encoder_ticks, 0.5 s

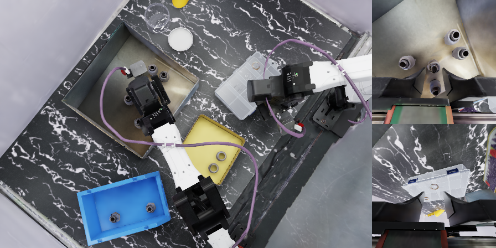R joints 40 85 56 -61 0 -113, 218 -163 79, 0 -1 -100, 45 89 -1, 56. L joints -26 132 101 -21 3 0, 500 51 37, 53 -33 -78, -47 -88 6, 50. Camera 274 166 1027, 8 -11 -99, -80 -59 0
2507,3018,2688,1354,2046,765,56,1752,3545,3192,1812,2085,2048,50

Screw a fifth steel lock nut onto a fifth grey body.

2507,3016,2688,1352,2046,765,56,1796,3365,3156,1570,2117,2195,41
